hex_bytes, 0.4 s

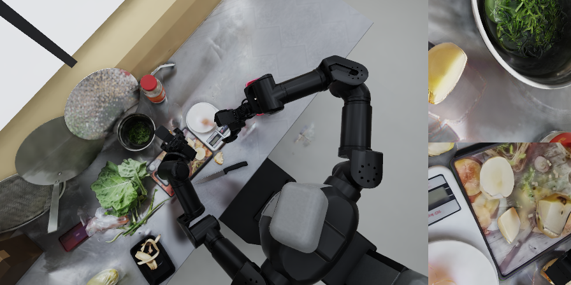R 17 1066 189, -49 85 -19, -36 0 93, 88. L -223 1126 170, -43 83 36, 64 -1 77, 67. Camera 1191, 0 99 13, 100 0 0

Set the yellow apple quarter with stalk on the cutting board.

8008008008008008000A481C7F88607F77FB7FE212
